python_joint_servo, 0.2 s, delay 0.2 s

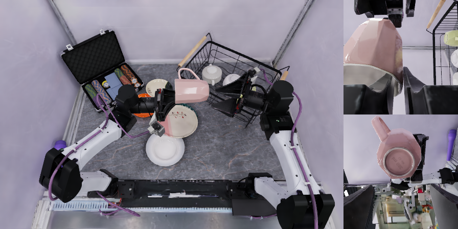R joints 2 59 52 6 -65 90, 238 -121 386, 38 93 -1, -2 0 -100, 84. L joints -31 74 50 27 60 87, 265 -2 352, -1 -100 3, -1 -3 -100, 10. Camera -154 7 969, 49 3 -87, 2 -100 -3
right.servo_j([0.030, 1.028, 0.903, 0.102, -1.136, 1.573])
right.gripper.move(0.084)
left.servo_j([-0.536, 1.288, 0.873, 0.470, 1.042, 1.524])
left.gripper.move(0.010)

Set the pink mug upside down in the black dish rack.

right.servo_j([0.030, 1.028, 0.903, 0.097, -1.136, 1.573])
right.gripper.move(0.085)
left.servo_j([-0.537, 1.290, 0.874, 0.453, 1.022, 1.523])
left.gripper.move(0.000)
